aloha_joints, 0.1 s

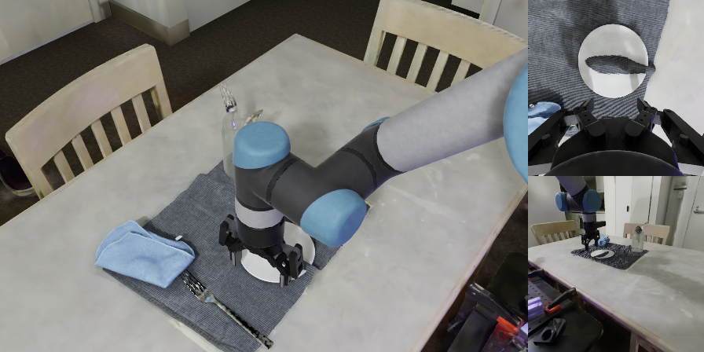R joints -185 -70 121 -141 -89 75, 501 93 44, 0 1 -100, -98 -18 0, 85. Camera 161 497 803, 45 -54 -71, -77 -63 0
[-3.229, -1.217, 2.115, -2.467, -1.561, 1.301, 1.00]

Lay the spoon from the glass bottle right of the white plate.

[-3.358, -1.397, 2.256, -2.490, -1.413, 1.298, 0.72]
